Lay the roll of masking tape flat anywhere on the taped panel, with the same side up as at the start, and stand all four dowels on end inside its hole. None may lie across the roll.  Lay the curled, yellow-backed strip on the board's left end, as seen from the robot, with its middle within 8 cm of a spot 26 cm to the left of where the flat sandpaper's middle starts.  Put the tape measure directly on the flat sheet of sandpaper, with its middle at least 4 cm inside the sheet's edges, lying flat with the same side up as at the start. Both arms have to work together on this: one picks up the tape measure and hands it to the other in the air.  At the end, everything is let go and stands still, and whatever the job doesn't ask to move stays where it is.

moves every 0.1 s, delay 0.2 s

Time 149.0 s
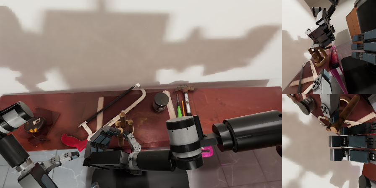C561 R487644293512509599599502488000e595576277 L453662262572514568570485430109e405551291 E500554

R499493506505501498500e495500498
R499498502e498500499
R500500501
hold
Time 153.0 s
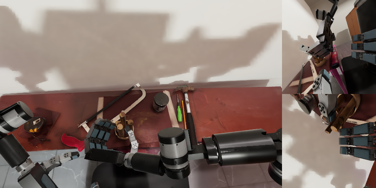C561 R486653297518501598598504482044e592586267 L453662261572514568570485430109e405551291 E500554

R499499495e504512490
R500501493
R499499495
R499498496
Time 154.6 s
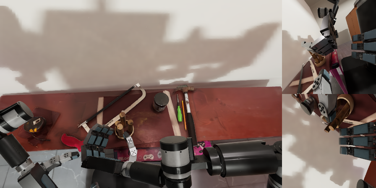C561 R485651291518501598598504482044e593592261 L453662261572514568570485430109e405551291 E500554

R499500497
R499500498
hold
hold
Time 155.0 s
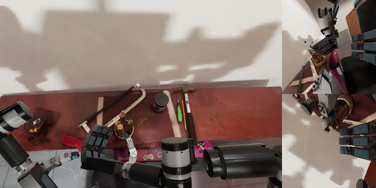C561 R485651289518501598598504482044e593594260 L453662261572514568570485430109e405551291 E500554

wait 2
R498490495e499499501
R495468485e496496502
R494451478e493495503
R497458482e494496502
R500481492e498498501
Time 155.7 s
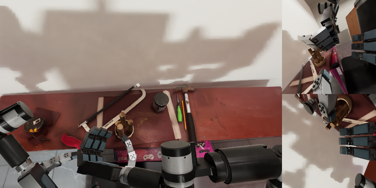C561 R484639284518502598598504482044e592593260 L453662261572514568570485430109e405551291 E500554

R500496499
hold
hold
hold
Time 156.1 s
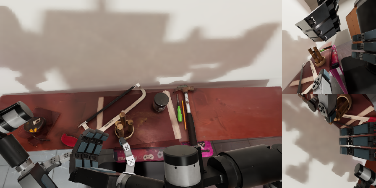C561 R483634281518502598598504482044e591592260 L453662261572514568570485430109e405551291 E500554

hold
hold
hold
hold
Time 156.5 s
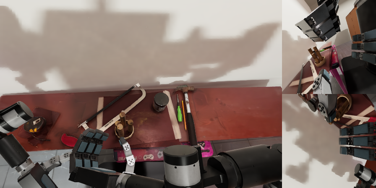C561 R483634281518502598598504482044e591592260 L453662261572514568570485430109e405551291 E500554

hold
hold
hold
hold
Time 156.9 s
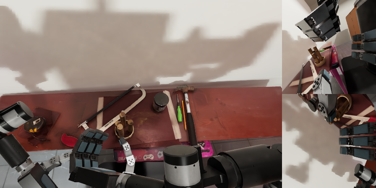C561 R483634281518502598598504482044e591592260 L453662261572514568570485430109e405551291 E500554

hold
hold
hold
hold
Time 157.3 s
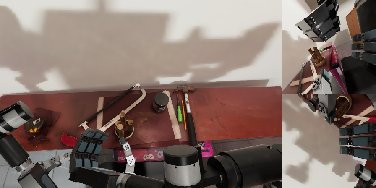C561 R483634281518501598598504482044e591592260 L453662261572514568570485430109e405551291 E500554

done
